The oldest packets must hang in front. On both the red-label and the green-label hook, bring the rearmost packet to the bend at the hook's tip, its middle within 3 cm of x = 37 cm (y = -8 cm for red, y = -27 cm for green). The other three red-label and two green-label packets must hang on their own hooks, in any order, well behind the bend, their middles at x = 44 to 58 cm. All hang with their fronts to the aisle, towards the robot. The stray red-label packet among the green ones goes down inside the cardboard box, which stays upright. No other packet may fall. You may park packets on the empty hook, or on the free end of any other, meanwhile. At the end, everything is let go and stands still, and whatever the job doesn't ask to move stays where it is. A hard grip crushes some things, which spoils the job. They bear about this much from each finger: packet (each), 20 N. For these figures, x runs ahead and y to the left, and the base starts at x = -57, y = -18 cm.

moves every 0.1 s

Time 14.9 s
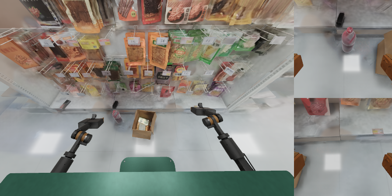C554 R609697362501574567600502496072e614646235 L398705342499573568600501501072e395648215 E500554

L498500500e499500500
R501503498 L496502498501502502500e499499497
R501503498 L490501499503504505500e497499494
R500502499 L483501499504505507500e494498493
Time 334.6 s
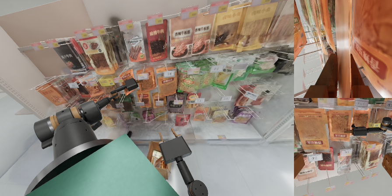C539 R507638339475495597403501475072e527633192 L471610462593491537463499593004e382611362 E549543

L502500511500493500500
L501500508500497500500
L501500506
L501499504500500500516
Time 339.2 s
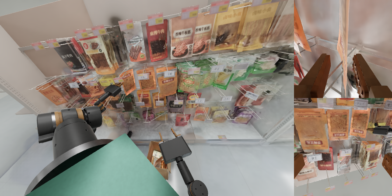C539 R507638339475495597403501475072e527633192 L420613462561491579421500561020e371624328 E549543

L507499508
L506499508
L506498507
L505498506
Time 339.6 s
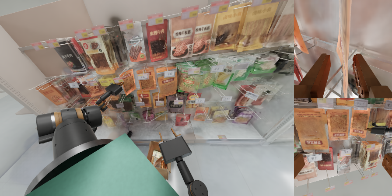C539 R507638339475495597403501475072e527633192 L422612466561491579421500561020e372624332 E549543

L505499505
L504499505
L504499505
L504499504
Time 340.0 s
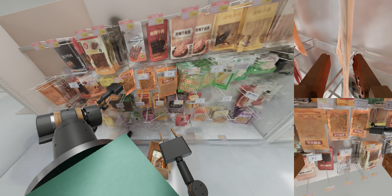C539 R507638339475495597403501475072e527633192 L424612468561491579421500561020e373624334 E549543

L503499503
L503499503
L502499502
L501500502501500501493
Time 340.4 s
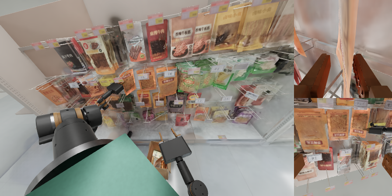C539 R507638339475495597403501475072e527633192 L425612469560491579421500561018e374623335 E549543

L502500503501500501493
L502499503
L502498502
L502499502
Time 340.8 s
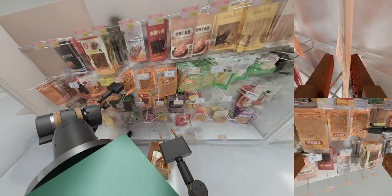C539 R507638339475495597403501475072e527633192 L425612470560490579421499561014e374623336 E549543

L502500502
L502499502
L502499502
L502499502
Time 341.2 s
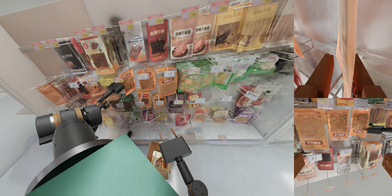C539 R507638339475495597403501475072e527633192 L426612471561490579421499561014e375623337 E549543

L502499502
L502500502
L502500502
L502499502
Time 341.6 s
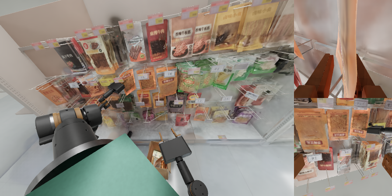C539 R507638339475495597403501475072e527633192 L427612472561490579421499561014e375623337 E549543

L501499501
L500500501500500500491
L501500501500500500491
hold
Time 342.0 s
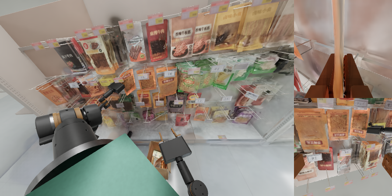C539 R507638339475495597403501475072e527633192 L426612472560491579420499561004e375623338 E549543

hold
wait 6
L499498494500505499500
L497496488499511499500
L496497491499509500500
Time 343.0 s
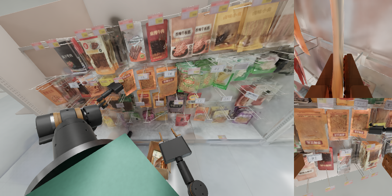C539 R507638339475495597403501475072e527633192 L426611469567491573426501568004e372620339 E549543

L496499491500510501500
L496499488500514500500
L496499493500509500500
L496500493500508501500
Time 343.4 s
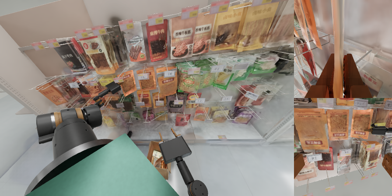C539 R507638339475495597403501475072e527633192 L424610465578490561439500579004e368614343 E549543

L497499487500514500500
L497500494500508500500
L497500495500508501500
L497498488500514500500
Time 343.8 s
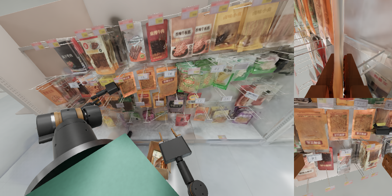C539 R507638339475495597403501475072e527633192 L423610461587490549451500587004e367609349 E549543

L497498488496513500500
L497499489493511501500
L498498488493510501500
L498498488493510500500
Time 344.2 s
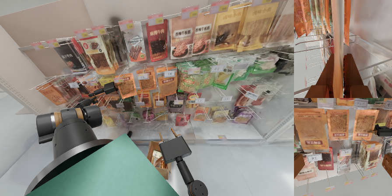C539 R507638339475495597403501475072e527633192 L422609454595494531470508595004e367601357 E549543

L498498487492511499500
L499498493495506500500
L499498493495506500500
L499498487493509499500
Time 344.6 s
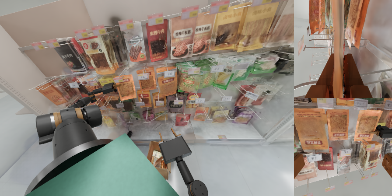C539 R507638339475495597403501475072e527633192 L422609449598496519482518597004e368596361 E549543

L499499489492508499500
L498498489493505499500
L498498488494501500500
L499498487493501501500
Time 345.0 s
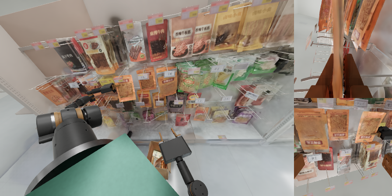C539 R507638339475495597403501475072e527633192 L421607444599496513488528595004e367595361 E549543

L499498485493501500500
L499499489495500500500
L498502489
L498500487498501500500
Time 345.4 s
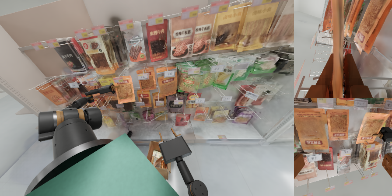C539 R507638339475495597403501475072e527633192 L421607439599497513489534594004e362596355 E549543

L498499486
L499499486498501500500
L499499486498502500500
L499500489
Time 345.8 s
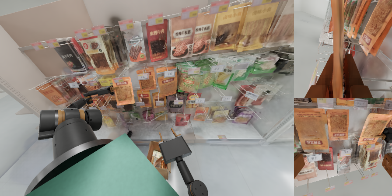C539 R507638339475495597403501475072e527633192 L420606433599498511491536593004e359597350 E549543

L498498490
L498495488
L499496491
L499497492
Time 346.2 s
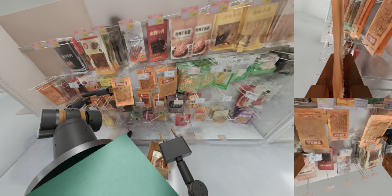C539 R507638339475495597403501475072e527633192 L420605429599498510492535593004e357597346 E549543

L499496491
L499497490
L499499490
L499503493
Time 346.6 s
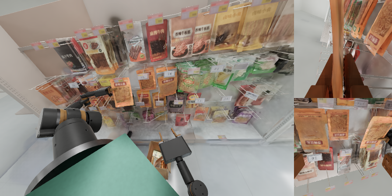C539 R507638339475495597403501475072e527633192 L419604426599497511491536593004e355598341 E549543

L500507496
L500508497
L500508497
L500508498
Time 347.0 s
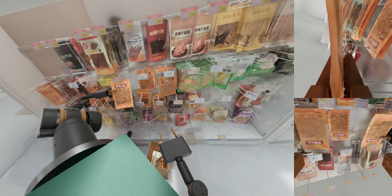C539 R507638339475495597403501475072e527633192 L419608424599498511491536593004e355599340 E549543

L500508498
L500508498
L500507498
L501506499
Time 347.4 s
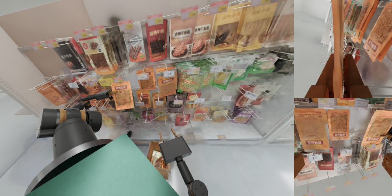C539 R507638339475495597403501475072e527633192 L419611423599498511491536593004e355600340 E549543

L501505499
L500505499
L500504499
L500504499
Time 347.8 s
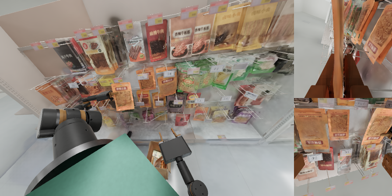C539 R507638339475495597403501475072e527633192 L419613423599498510491536593004e356601340 E549543

L500504499
L500503500
L500502500
L500502499
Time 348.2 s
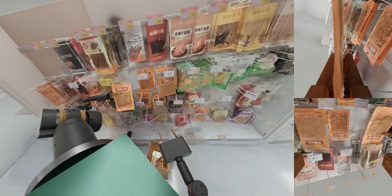C539 R507638339475495597403501475072e527633192 L419614422599498510491536593004e356602340 E549543

L500502499
L501502500
L501502500
L500502499
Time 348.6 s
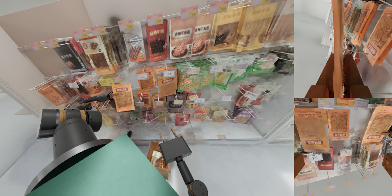C539 R507638339475495597403501475072e527633192 L420615422599498510491536593004e356602340 E549543

L500502499
L500502500
L500502500
L500502500
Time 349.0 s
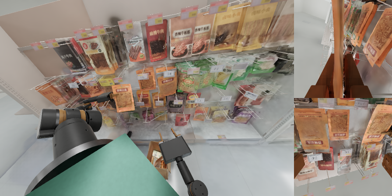C539 R507638339475495597403501475072e527633192 L419616422599498510491536593004e356602339 E549543

L500503500
hold
hold
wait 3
L507501500e501502499
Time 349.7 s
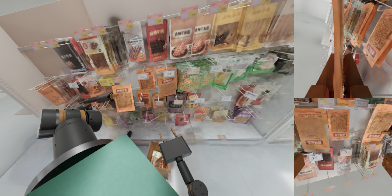C539 R507638339475495597403501475072e527633192 L419617422599498510491536593004e356603340 E549543

L526505502499500500500e503505500
L548508503498501501500e506508502
L564507500e509512502
L574501496e511514502
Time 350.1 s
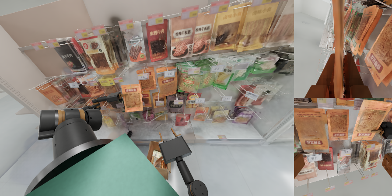C539 R507638339475495597403501475072e527633192 L442620423599499510491537592004e360607340 E549543

L575495492e511513502
L567490489501500499500e511512503
L552487488e509510502
L532490491501500498500e506506502
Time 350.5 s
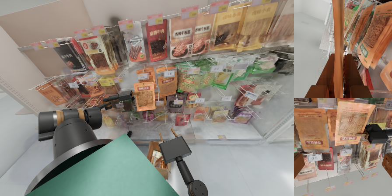C539 R507638339475495597403501475072e527633192 L467616419599498510491536593004e364611341 E549543

L512495497e503502501
L502499499
hold
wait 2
L498488504500501500500
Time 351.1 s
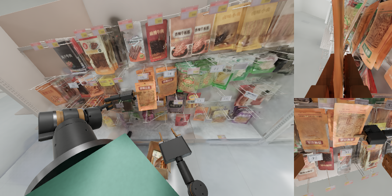C539 R507638339475495597403501475072e527633192 L469615419599497510491536593004e364611341 E549543

L495476508
L497481506
L500491502
L501493501
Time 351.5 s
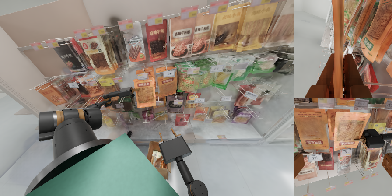C539 R507638339475495597403501475072e527633192 L468609420599497510492536593004e363608343 E549543

L500493501
L500491504
L501489507
L501491508
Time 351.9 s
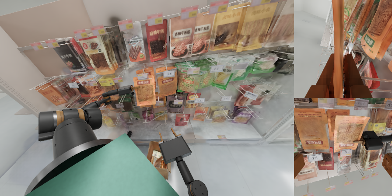C539 R507638339475495597403501475072e527633192 L468605422599497510492536593004e363606346 E549543

L501493509
L501497508
L501500506
L500500503
